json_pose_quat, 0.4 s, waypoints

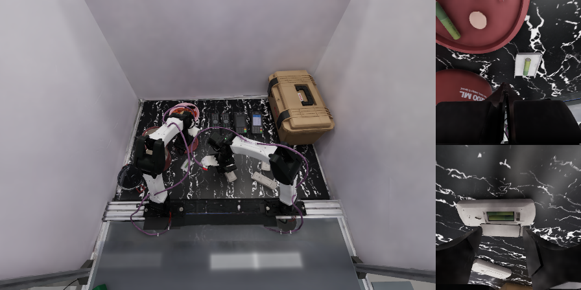R 214 -16 59, -11 17 -98, 91 42 -3, 61. L 288 228 68, -5 2 -100, -52 -85 0, 0. Camera -179 32 952, 50 0 -86, -1 -100 0
{"right": {"position": [0.214, -0.016, 0.059], "rotation": [0.090, -0.539, -0.836, -0.041], "gripper": 0.061}, "left": {"position": [0.288, 0.228, 0.068], "rotation": [0.005, -0.962, 0.272, 0.026], "gripper": 0.000}}

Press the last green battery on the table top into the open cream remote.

{"right": {"position": [0.209, -0.013, 0.050], "rotation": [0.100, -0.532, -0.840, -0.036], "gripper": 0.056}, "left": {"position": [0.290, 0.228, 0.071], "rotation": [0.007, -0.962, 0.270, 0.022]}}
